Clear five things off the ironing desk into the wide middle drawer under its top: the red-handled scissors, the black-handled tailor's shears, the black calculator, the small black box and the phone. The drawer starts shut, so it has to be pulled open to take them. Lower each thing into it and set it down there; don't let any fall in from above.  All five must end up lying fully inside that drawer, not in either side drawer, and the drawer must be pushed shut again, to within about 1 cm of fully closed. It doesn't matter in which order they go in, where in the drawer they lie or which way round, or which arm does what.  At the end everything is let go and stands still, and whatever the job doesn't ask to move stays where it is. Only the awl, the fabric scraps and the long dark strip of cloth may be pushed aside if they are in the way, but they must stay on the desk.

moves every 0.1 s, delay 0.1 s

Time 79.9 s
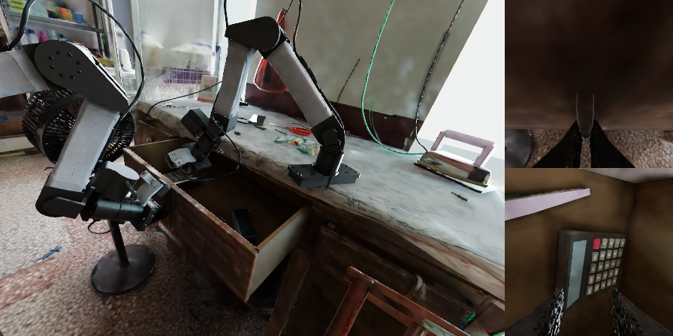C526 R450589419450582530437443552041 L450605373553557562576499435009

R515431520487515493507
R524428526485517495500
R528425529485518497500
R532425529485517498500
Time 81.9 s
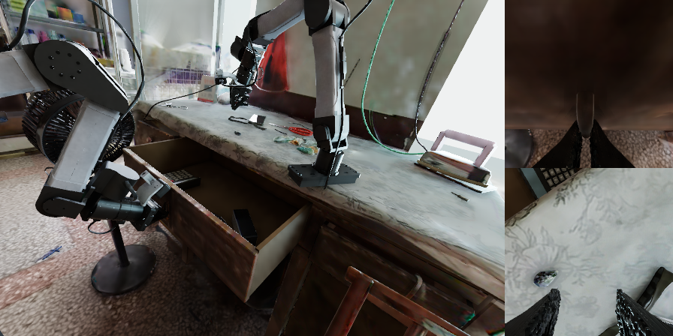C526 R487537460474595515479479595047 L450605373553557562576499435009

R544497515493512494500
R549497518492513494500
R543497514493511494500
R543497513493511495500
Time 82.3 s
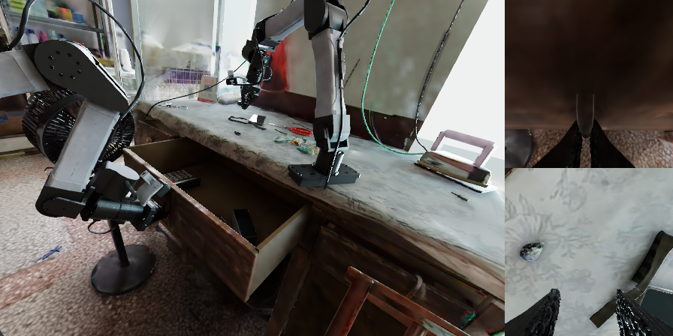C526 R497537467478597513490484598047 L450605373553557562576499435009

R544497511492511495500
R548497514492512495500
R542497510493510496500
R544497509493510496500
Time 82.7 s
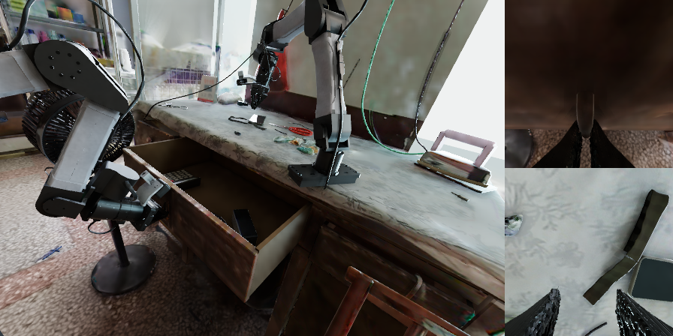C526 R507537474481597511500488599047 L450605373553557562576499435009

R544497508493510496500
R548496512493511497500
R542497507493510497500
R543497506494510497500
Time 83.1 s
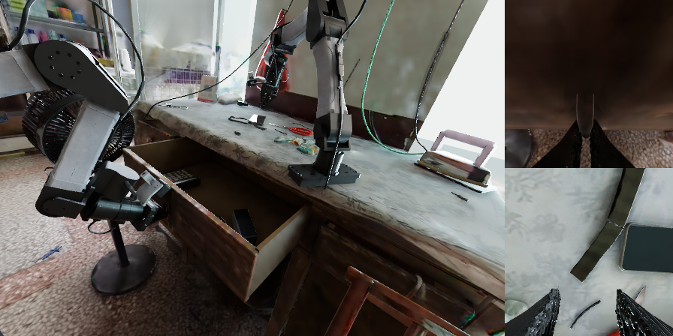C526 R518537480482598510510491599047 L450605373553557562576499435009

R543496505494510498500
R547494508494511499500
R540495505495509499500
R543499504494510498500
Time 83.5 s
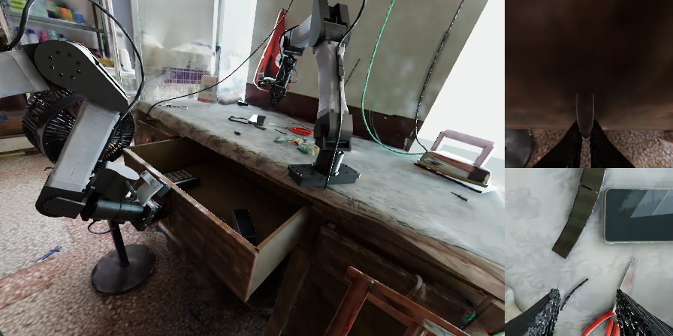C526 R529537486483598511520493598047 L450605373553557562576499435009

R542503502493509498500
R544505505493510499500
R539505501494508499500
R535507498494507499500
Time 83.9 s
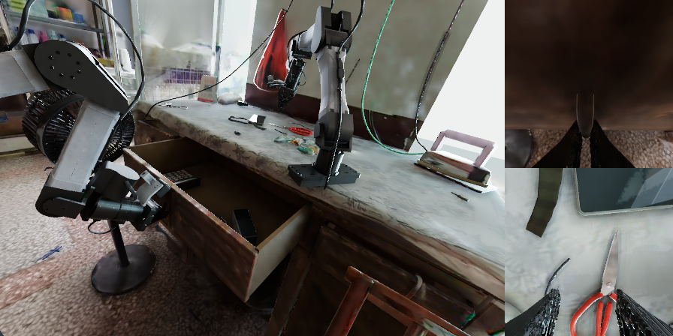C526 R540538491483598511529494595047 L450605373553557562576499435009

R528508495494505499500
R523510496494503499500
R521510495494503499500
R521507495495503499500
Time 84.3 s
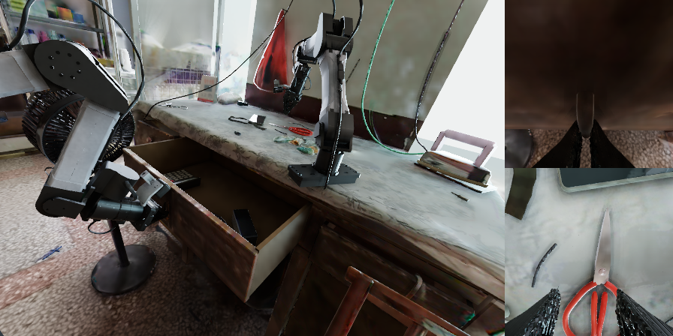C526 R546542493483598509533497594047 L450605373553557562576499435009

R520504495496503499500
R518502496496503499500
R517502497497503499500
R516502496496503498500
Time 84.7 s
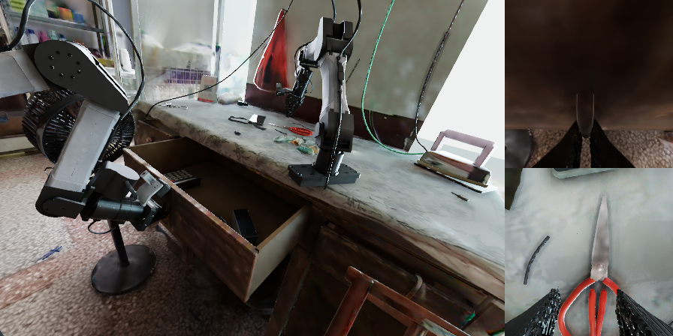C526 R549545494483598508535499594047 L450605373553557562576499435009

R517503495496503498500
R516501495497502498500
R514500493497502498500
R513498493497502498500
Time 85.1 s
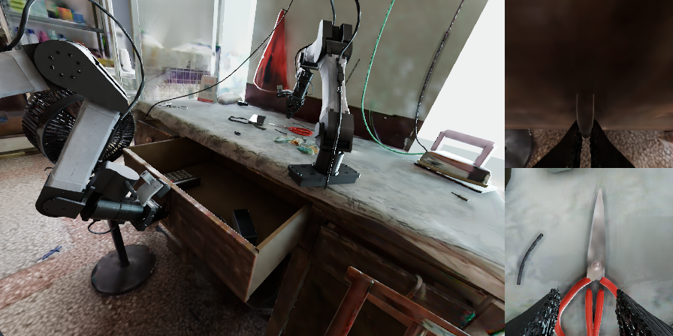C526 R550547495483598507535499594047 L450605373553557562576499435009

R512498493497502498500
R512498493497502498500
R512498493497502498500
R511498493497502499500
R508498493497501499500
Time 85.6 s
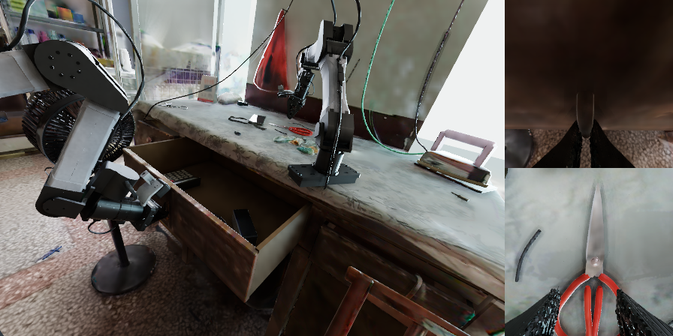C526 R552547494483598507536500593047 L450605373553557562576499435009

R504498495
R501498497
R500498499
hold
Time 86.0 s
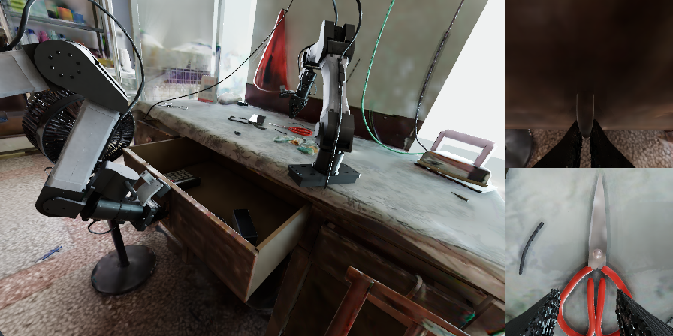C526 R553546493483598505537502593047 L450605373553557562576499435009

hold
hold
hold
hold
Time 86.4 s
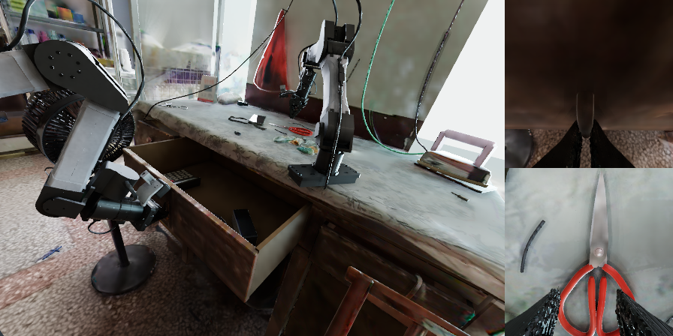C526 R554546493483598505537502593047 L450605373553557562576499435009

hold
R493511506
R487520511
R487521511
R485522513
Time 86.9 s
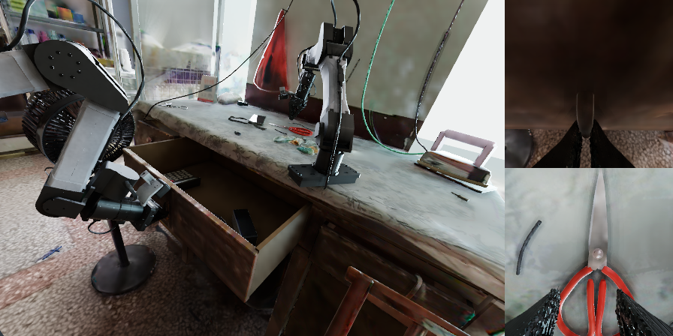C526 R553549493484599503537503593047 L450605373553557562576499435009

R485517514503501500500
R487514516504502500500
R489513515504502500500
R492512513504503500500
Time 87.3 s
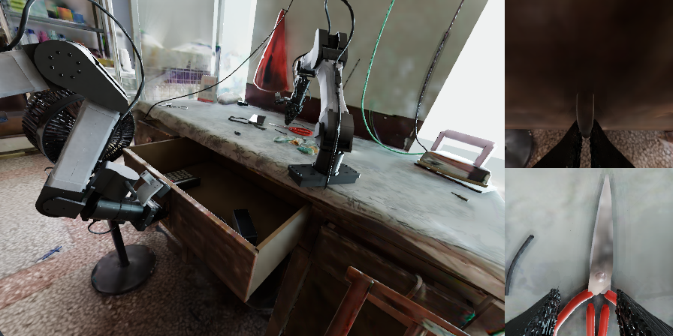C526 R550555495484599501535505594047 L450605373553557562576499435009

R494510511504503500500
R494510509504503500500
R494513507503502500500
R494516504
